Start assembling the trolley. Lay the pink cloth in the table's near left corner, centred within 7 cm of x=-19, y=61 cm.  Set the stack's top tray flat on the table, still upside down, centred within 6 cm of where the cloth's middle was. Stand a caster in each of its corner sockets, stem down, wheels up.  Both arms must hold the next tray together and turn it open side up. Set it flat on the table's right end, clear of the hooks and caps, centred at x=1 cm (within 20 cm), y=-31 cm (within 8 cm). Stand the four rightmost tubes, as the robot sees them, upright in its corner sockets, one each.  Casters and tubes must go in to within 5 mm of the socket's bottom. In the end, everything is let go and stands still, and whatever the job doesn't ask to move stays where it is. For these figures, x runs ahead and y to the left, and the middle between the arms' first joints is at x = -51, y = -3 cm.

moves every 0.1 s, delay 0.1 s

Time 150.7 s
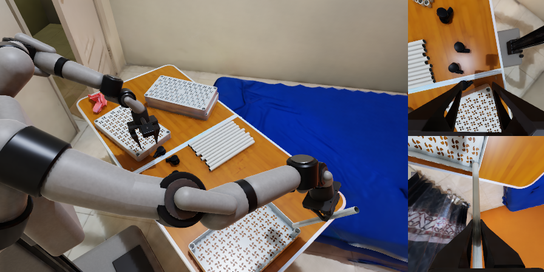C547 R585672330535591476559499581015e489601304 L448686408514594468410499457057e359603429

R504500497499498500490
R503500499
R501500503
R499502504
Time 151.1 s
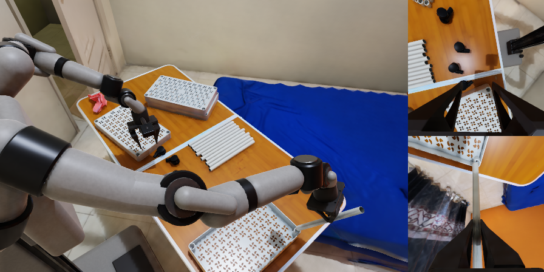C547 R586671329536590475557500582015e489601305 L448686408514594468410499457057e359603429

R499501503
hold
hold
hold
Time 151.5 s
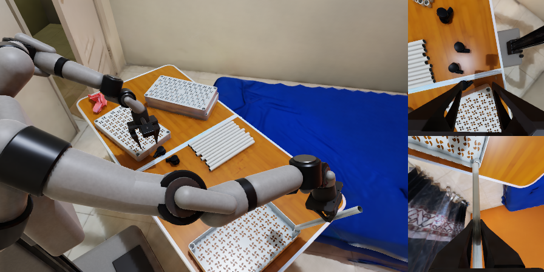C547 R586672329536590475557500582015e489601306 L448686408514594468410499457057e359603429

hold
hold
hold
hold
